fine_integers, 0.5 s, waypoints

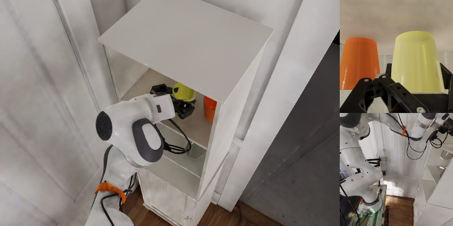R 660 89 305, 76 -42 -49, 48 88 1, 71. Camera 91 -24 1077, 53 15 -83, 27 -96 -1
66003,8921,30550,5308,20306,-2946,7067

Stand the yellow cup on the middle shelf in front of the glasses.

53554,15853,31432,4883,20481,-2789,3104
